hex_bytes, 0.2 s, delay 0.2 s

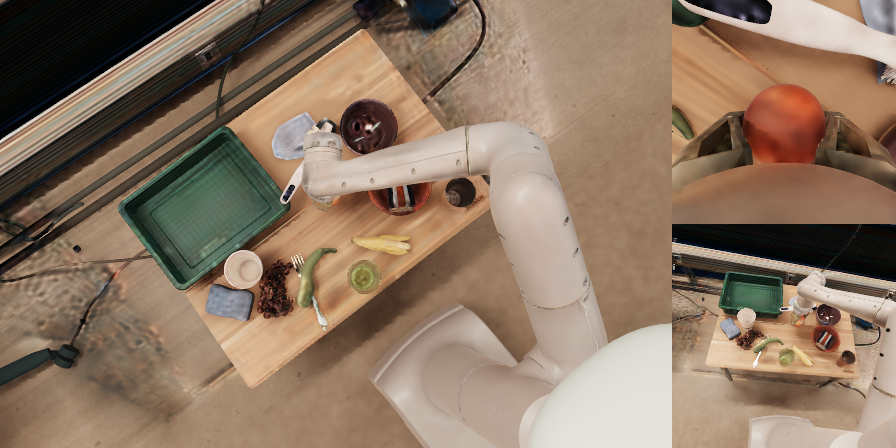R -10 1284 239, 0 100 0, 24 0 97, 86. Camera 1348, 1 99 12, 100 -1 0

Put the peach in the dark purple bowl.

73CA7C6BE800800800B85
